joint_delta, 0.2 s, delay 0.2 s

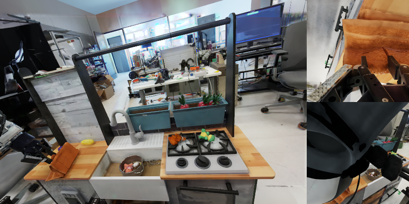R joints 46 61 -12 -85 -24 135 124, 572 325 88, 17 -41 -90, 91 41 -1, 39. Camera 231 -327 453, 90 24 -38, 17 -96 -21

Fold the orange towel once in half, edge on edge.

R528568487572492477527461
